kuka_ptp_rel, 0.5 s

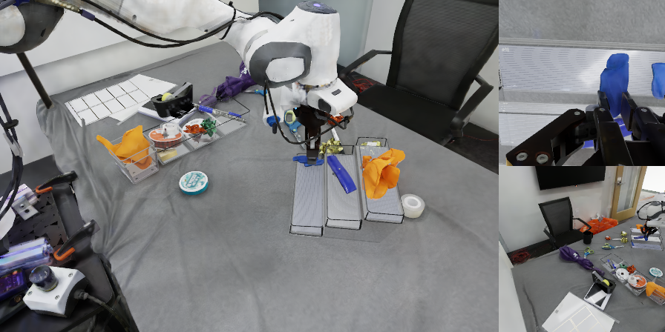R joints -23 56 -1 -68 0 127 19, 707 -308 107, 3 -2 -100, 70 72 0, 18. Camera 265 -723 632, 39 62 -68, 81 -58 -6

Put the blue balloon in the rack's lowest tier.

PTP_REL {A1 -0.22, A2 1.79, A3 0.05, A4 1.65, A5 0.09, A6 0.14, A7 0.09}
GRIP(0.7)
